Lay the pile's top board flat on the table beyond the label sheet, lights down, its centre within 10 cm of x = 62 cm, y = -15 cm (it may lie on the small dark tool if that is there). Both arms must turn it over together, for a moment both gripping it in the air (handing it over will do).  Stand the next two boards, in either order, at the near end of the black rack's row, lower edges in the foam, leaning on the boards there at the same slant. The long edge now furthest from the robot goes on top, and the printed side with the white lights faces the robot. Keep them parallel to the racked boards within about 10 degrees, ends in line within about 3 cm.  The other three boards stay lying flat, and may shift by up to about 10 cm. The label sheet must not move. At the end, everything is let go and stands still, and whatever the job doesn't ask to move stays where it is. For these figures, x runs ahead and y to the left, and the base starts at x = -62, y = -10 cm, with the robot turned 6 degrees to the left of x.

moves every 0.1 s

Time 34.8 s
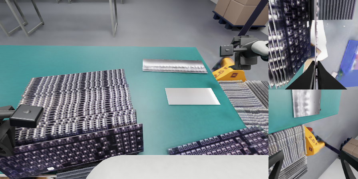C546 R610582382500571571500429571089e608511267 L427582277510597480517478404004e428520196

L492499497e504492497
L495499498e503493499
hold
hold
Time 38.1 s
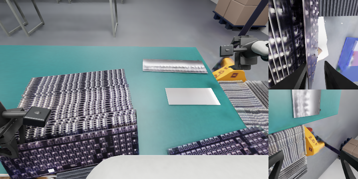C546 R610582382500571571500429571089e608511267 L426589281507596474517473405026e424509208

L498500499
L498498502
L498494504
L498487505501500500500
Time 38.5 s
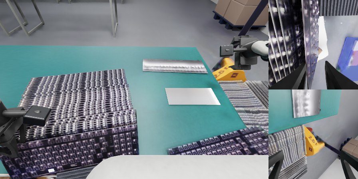C546 R610582382500571571500429571089e608511267 L425589281507596473517472405027e424509208

L497481506503499500500
L498479506506500501500
L499479503507500501500e507501486
L519484508504500501500e502495499
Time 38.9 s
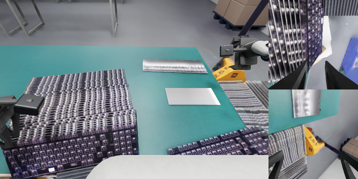C546 R610582382500571571500429571089e608511267 L425580285506598482519481404027e425509206

L535492514
L553500518497502499500
L559499522496503499500
L561500522494503499500
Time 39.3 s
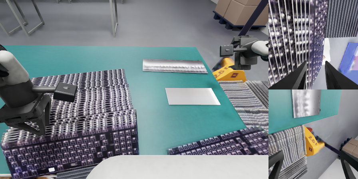C546 R610582382500571571500429571089e608511267 L442580291507597479520478405027e421505217

L562500522494503499500
L564501516492503498500
L566501511491503498500
L566501506490502498500
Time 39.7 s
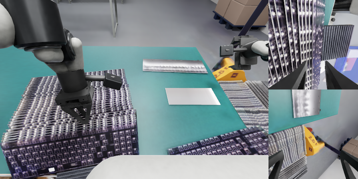C546 R610582382500571571500429571089e607511267 L467579298509595469519468407027e420499246

L565500503489501498500e523497573
L565499501489500498500e529501570
L566497503490501499500
L563502502490502498500
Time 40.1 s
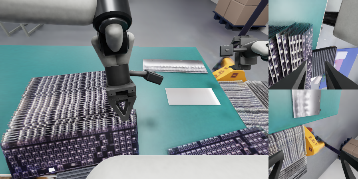C546 R610582382500571571500429571089e608511267 L496579299511588454519453414027e432502277

L558511499489501497500
L551520498490500497500
L546526499491500497500e538519536
L541531497491500498500e539516529
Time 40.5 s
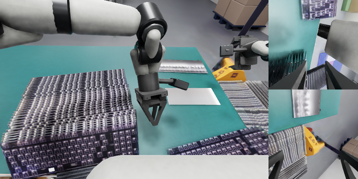C546 R610582382500571571500429571089e608511267 L513586299515581444518442421027e444511294

L539533499493500499500
L540533497492500497500
L540535495491500497500
L532530496492500498500e533523514
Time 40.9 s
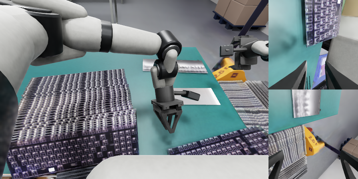C546 R610582382500571571500429571089e608511267 L530601299516574435518433428027e459522305

L528524496494501498500e529515509
L519513497496500498500
L514507498497500498500
L507503499
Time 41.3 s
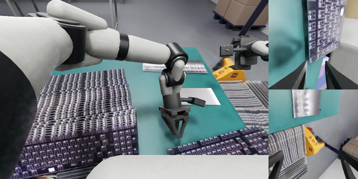C546 R610582382500571571500429571089e608511267 L536606299517571432518430431027e466526307

L503500500
hold
hold
hold
L502505499
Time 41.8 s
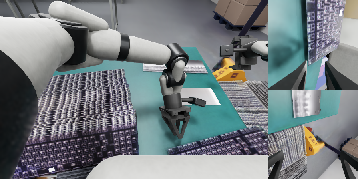C546 R610582382500571571500429571089e608511267 L537606298517570431517429432027e467527307

L502510497
L503518492
L503523489
L505519487
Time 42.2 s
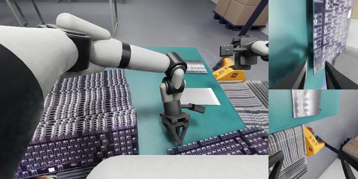C546 R610582382500571571500429571089e608511267 L537613296517571432517430431027e467532308

L505513487
L505508488
L504506487
L503504489
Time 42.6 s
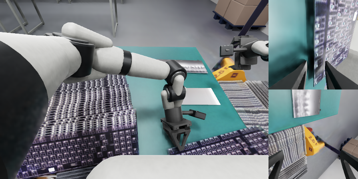C546 R610582382500571571500429571089e608511268 L538617293518571432518430431027e467535308

L503502490
L502501491e502498500
L502501492e502498500
L501501492
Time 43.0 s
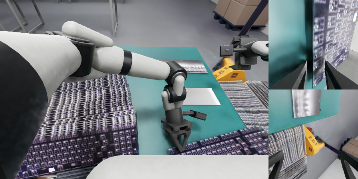C546 R610582382500571571500429571089e608511267 L539617292518572433518430431027e468534308

L501501492
L501501492
L501501492
L501501493
L501501492
L501501492
L501501492
L501501492
L501501492
L501501492
L501500494
L501499496499501499500
L501499494
L501499492
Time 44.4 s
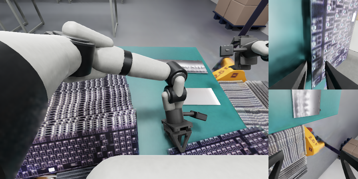C546 R610582382500571571500429571089e608511267 L539617291518571432517430431027e468534308

L501499493
L500499496
L500499497
L500499497
L500500497
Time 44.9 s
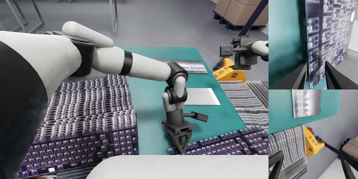C546 R610582382500571571500429571089e608511267 L539617290518571432517430431027e468534308

L500500497
L500500498
hold
hold
hold
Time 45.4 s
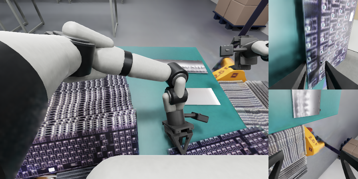C546 R610582382500571571500429571089e608511267 L539617290518571432517430431027e468535308

L500502502500501500472
L499505506500500500472
L498502509500501500483
L497500512501503500484
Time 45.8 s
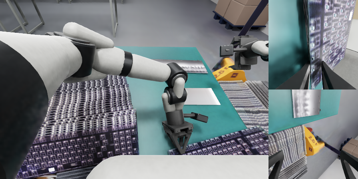C546 R610582382500571571500429571089e608511267 L539616290518568429515427433017e468535308

L497498512502503501484
L498497513503502501490
L498490511504501501490
L498482510504500501490
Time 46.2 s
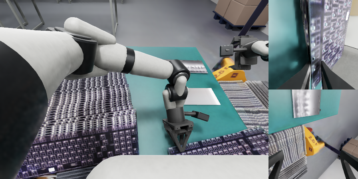C546 R610582382500571571500429571089e608511267 L539614290515569429513427433015e469532308

L500474504505500501490
L500470501506499501487
L500465495508499502489
L501460490509499502490
